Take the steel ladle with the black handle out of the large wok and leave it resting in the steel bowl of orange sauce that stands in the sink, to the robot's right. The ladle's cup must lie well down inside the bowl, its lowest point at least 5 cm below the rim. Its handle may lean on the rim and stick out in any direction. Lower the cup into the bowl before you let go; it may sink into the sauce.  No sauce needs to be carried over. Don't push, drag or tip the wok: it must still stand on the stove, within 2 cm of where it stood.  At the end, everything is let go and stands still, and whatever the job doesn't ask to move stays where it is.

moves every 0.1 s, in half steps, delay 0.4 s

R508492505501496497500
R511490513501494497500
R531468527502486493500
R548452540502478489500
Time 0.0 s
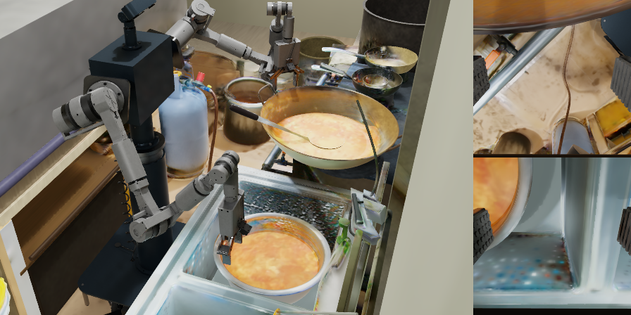C534 R502776536502600498466499406083e453746542 L553749742499600500408499460082e543729774

R558434555502474482500
R561424567501470480500
R555420576501470480500
R546420581504472482500e545458520
R538422586504472482500e542458523
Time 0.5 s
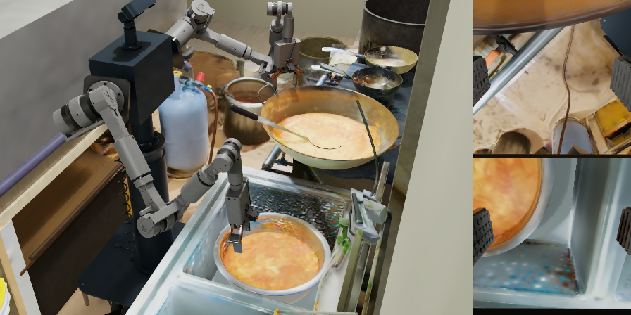C534 R511766543511599500477502403082e458741544 L553749742499600500408499460082e543729774

R530424589502472482500
R520426597503476484500
R513428602505478485500
R507434606510484486500
R499438609510490488500e529470556
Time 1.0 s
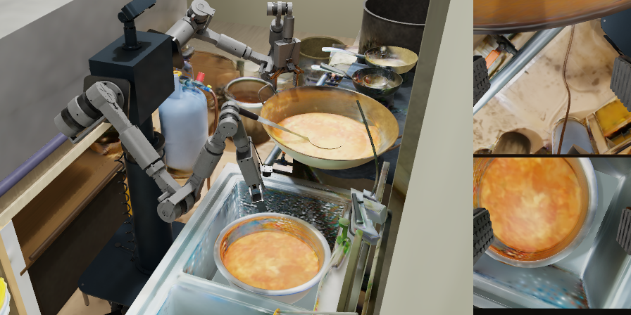C534 R525744563530595507504506400082e470731551 L553749742499600500408499460082e543729774

R490444614511496490500e526472559
R485450612511502490500
R476456617512506491500
R471462619512508493500
R465470619511510496500e511472547
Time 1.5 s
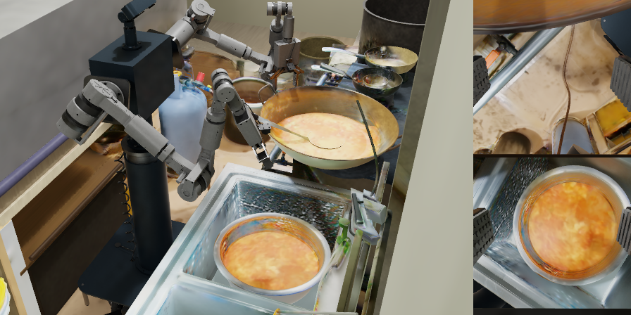C534 R528725591542589519519512402082e480722566 L553749742499600500408499460082e543729774

R461474621511512496500e517452488
R457484611507512495500
R453492606505512496500
R452498607504510499500
R450500603502508499500
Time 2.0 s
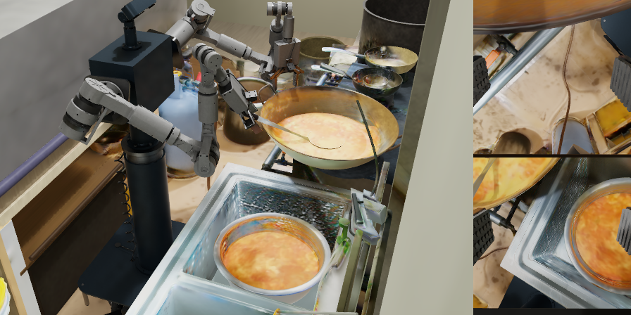C534 R521714623551582526511523403082e484715584 L553749742499600500408499460082e543729774

R452504592503504501500
R459508574501502502500e497474550
R473510548e502470516
R485508524
R495508508
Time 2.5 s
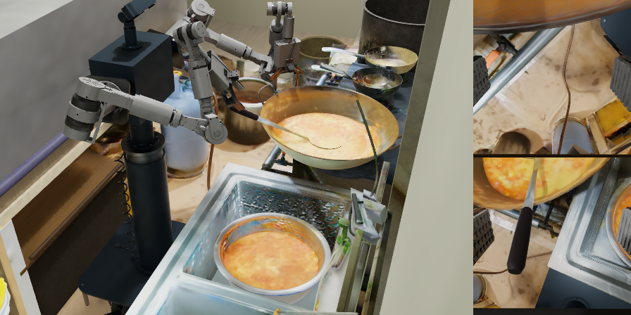C534 R509710652556579526503530405082e487703593 L553749742499600500408499460082e543729774

R498508501e502496495
R501506496e502496493
R500506494
R501506496
R501506496
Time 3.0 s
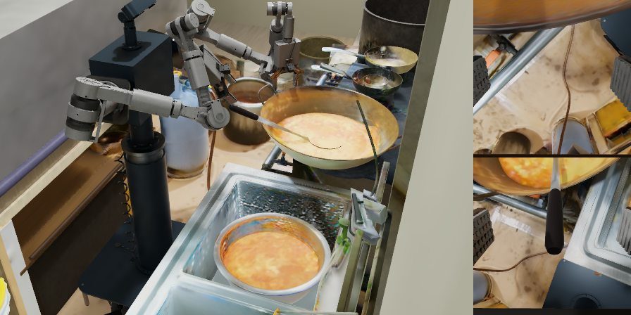C534 R504711662556579526502530405082e486698600 L553749742499600500408499460082e543729774

R499504498
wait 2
R507510502499500498495
R510518505501502496495
R522540513501502496491
R532556518500502494495e503510456
R535566519500504494494e506506451
R539568514497504492500
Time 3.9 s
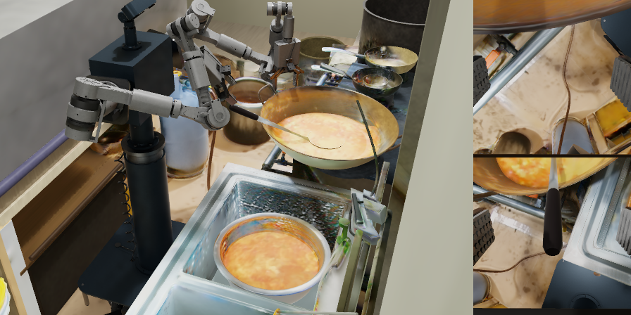C534 R505712662557578525502530405080e487698598 L553749742499600500408499460082e543729774

R535566515499502496493
R529562515
R524550513500500500493e501500478
R519542510e504486477
R514526503497500499494
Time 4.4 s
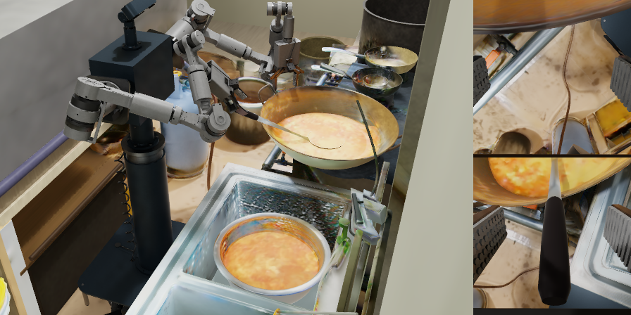C534 R514727667562575524501530405068e487703591 L553749742499600500408499460082e543729774

R510514503
R503508501500500500460
R500504500500500500460e503488497
R500500500500500500460e503486497
R501498497498500501476
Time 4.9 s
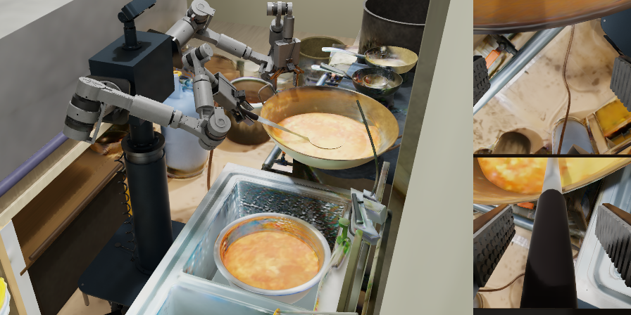C534 R519738670562575524501530405057e486706587 L553749742499600500408499460082e543729774

R500500500500500500479
R501500502500500500478
R500500500500500500478
hold
hold
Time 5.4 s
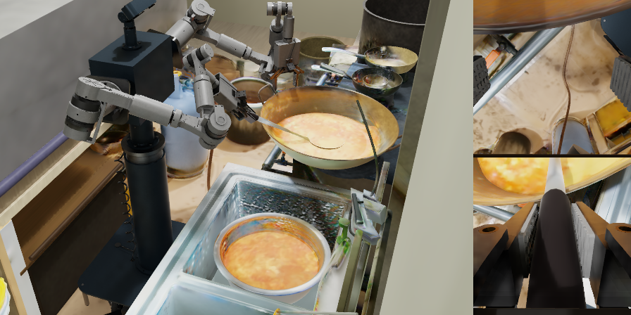C534 R519738670562575524501530405023e487704586 L553749742499600500408499460082e543729774

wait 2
R500492500
R500484500
R499464498
R499446498e511442502
R499424492e513426502
R498406484499502496490
R495404474
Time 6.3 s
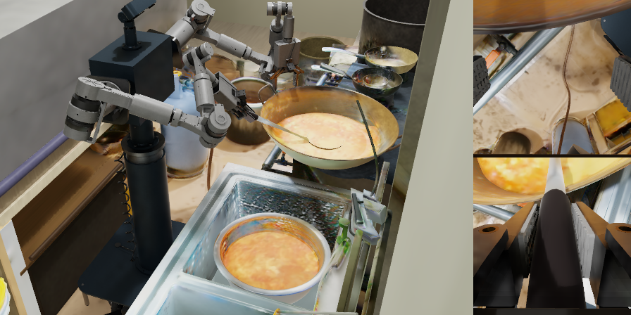C534 R518737670561575524501530404023e487702586 L553749742499600500408499460082e543729774

R489404470
R487412458
R485422452501500496490
R490446461
R493466475e500466477
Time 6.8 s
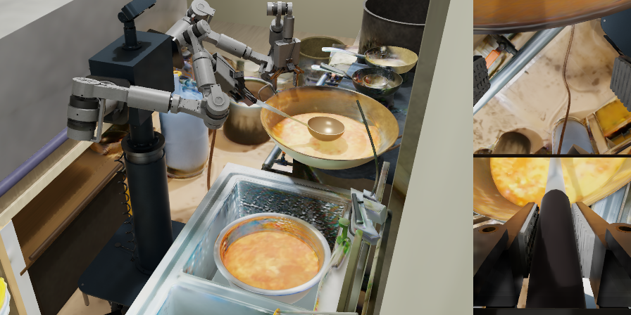C534 R516714664562575522499529404023e489686586 L553749742499600500408499460082e543729774

R497486486e499478485
R502494495
hold
hold
hold
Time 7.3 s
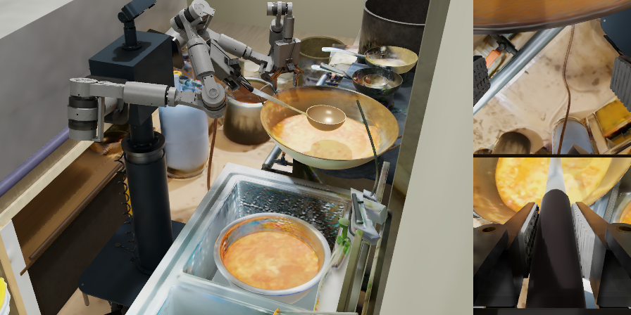C534 R514702656563574523500529404023e490676581 L553749742499600500408499460082e543729774

hold
R497490491
R494480483
R489462457500498500490
R482448434500496500490
R481444411501492497490
R477446396501488497490
R479454384500486500490
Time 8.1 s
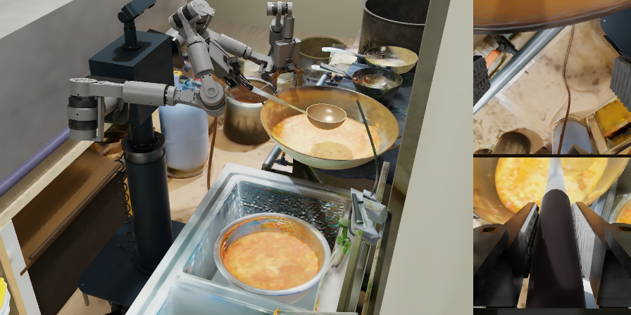C534 R513699653563574523501529404023e489674578 L553749742499600500408499460082e543729774

R482462379500484500490
R486472373500484500490e369428262
R488478362500486500490e362474295
R492488356500486500490e387536354
R493498369501480502490
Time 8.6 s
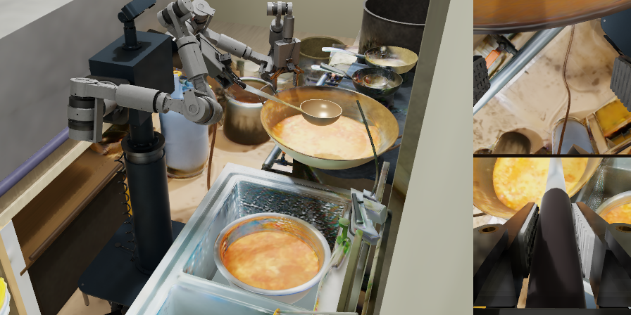C534 R506686629559575531513529405023e483668553 L553749742499600500408499460082e543729774

R494506372499480504490
R497514369499480504490
R499524373499478504490
R500532372498478505490
R503542378498478507490e470568481
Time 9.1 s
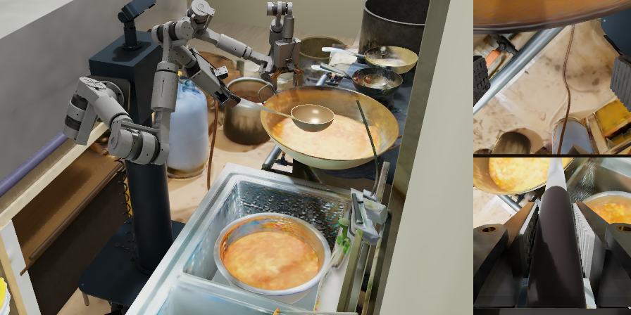C534 R502683593550576542534528410023e453670508 L553749742499600500408499460082e543729774

R503550384500478506490e482564492
R501564397500478506490
R497574403496480508490
R498586411494480506490
R502594418496480506490
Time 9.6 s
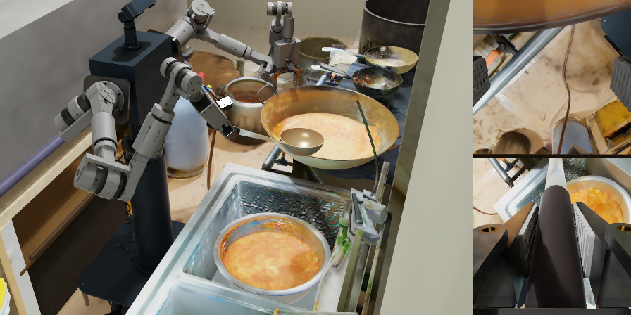C534 R502690563538579549551527418023e438683497 L553749742499600500408499460082e543729774

R506602428496482506490
R508606435494482506490
R510612445494482506490e511540513
R513614455496482506490e516542515
R517616466498484505490
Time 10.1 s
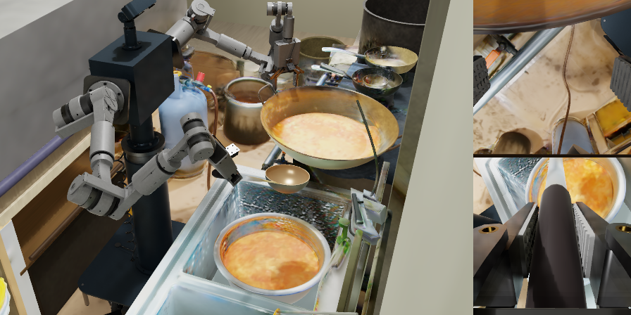C534 R502712538524582552566525429023e433694496 L553749742499600500408499460082e543729774

R514618469495486504490
R513620476495488504490
R512620481497490503490
R509612488499492503490
R504602494499494503490
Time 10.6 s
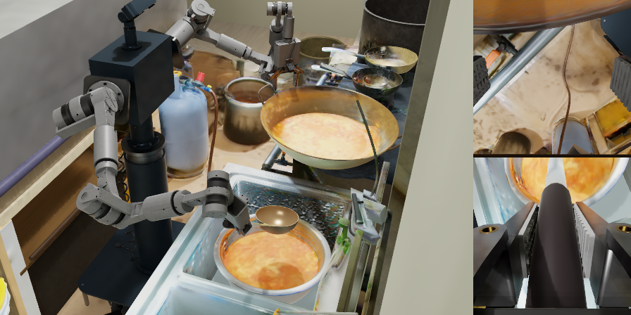C534 R506745524511586549577524441023e434705499 L553749742499600500408499460082e543729774

R501590496
R499582498e503542520
R498570501e503540520
R499562503
R498548501
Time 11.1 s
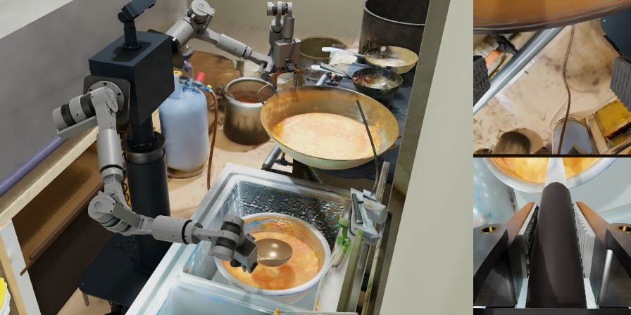C534 R509771520506588547580524445023e436713503 L553749742499600500408499460082e543729774

R499538503
R501524502
R501514502
R501506502
hold
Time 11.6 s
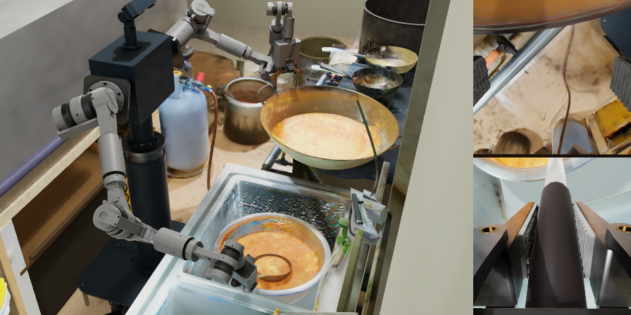C534 R509787520506588547580524445023e436721507 L553749742499600500408499460082e543729774

hold
hold
R500500500498498501490
R500504500494498502490
hold
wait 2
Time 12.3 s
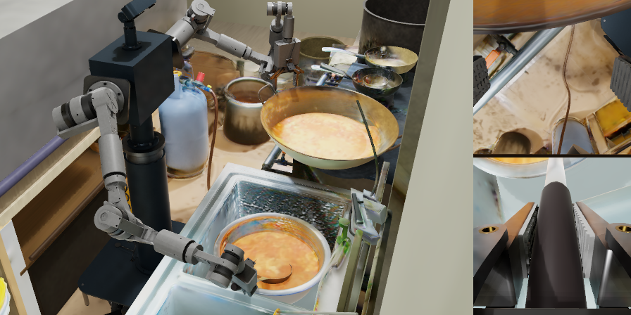C534 R509790520506588547580524445023e436722507 L553749742499600500408499460082e543729774

hold
R499500498500500500520
R500500500500500500520
R500500500500500500519
R498500501500500500508
hold
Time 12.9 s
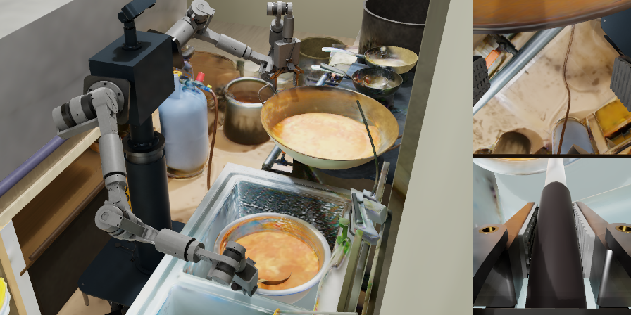C534 R509790520505589545580523445023e437722507 L553749742499600500408499460082e543729774

hold
hold
R505494502
R509486507
R519468518500500500506
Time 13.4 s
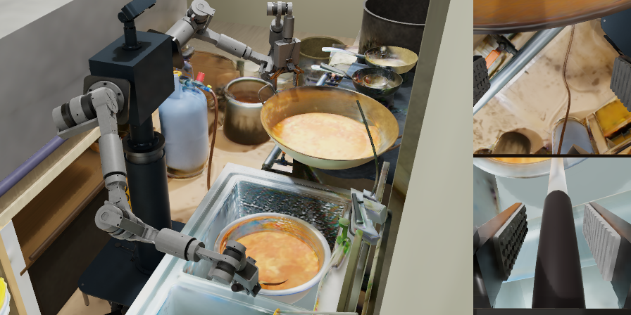C534 R510790520506589546581523446041e437721507 L553749742499600500408499460082e543729774

R529454526500500500506
R534438535499500498522
R535428538499500498520
R528426537500500500531
R523424534500500500520
R513446523499498498513
R507464514
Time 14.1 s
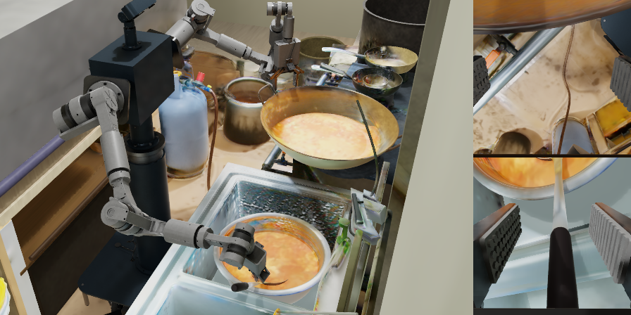C534 R515779526506589546580523445055e442718508 L553749742499600500408499460082e543729774

R502484506
R503496501
hold
hold
hold
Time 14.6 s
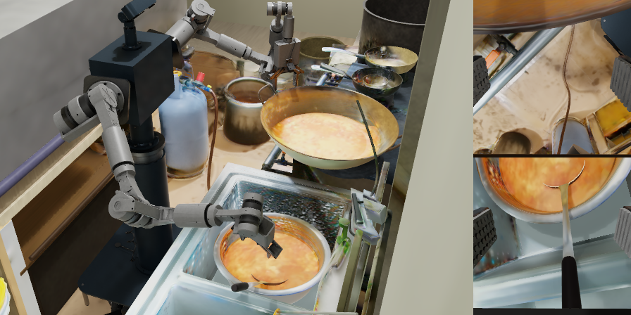C534 R520764534506588546581523446080e447713509 L553749742499600500408499460082e543729774

hold
hold
hold
hold
hold
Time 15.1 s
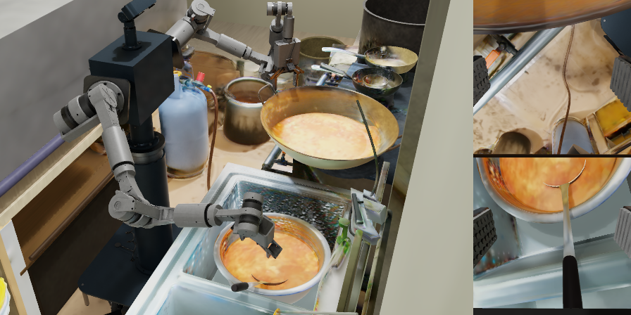C534 R519764533506588546581523446080e447713509 L553749742499600500408499460082e543729774

hold
hold
hold
hold
hold
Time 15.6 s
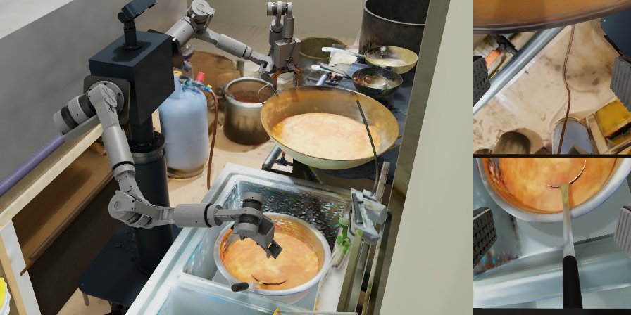C534 R519764533506588546581523446080e447713509 L553749742499600500408499460082e543729774

done
